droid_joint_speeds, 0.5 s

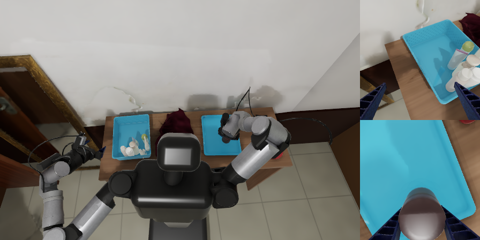R joints 31 -149 -17 -124 -100 31 -15, 351 -319 85, 26 -10 -96, -33 -94 1, 54. L joints 66 49 69 -129 126 52 136, 239 428 218, 77 -28 -58, -34 -94 1, 103. Camera -195 -33 1263, 49 1 -87, 1 -100 0

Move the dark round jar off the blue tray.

[-0.09, 0.06, 0.01, 0.01, -0.09, 0.10, -0.10, 0.87, 0.00, 0.00, 0.00, 0.00, 0.00, 0.00, 0.00, 0.00]
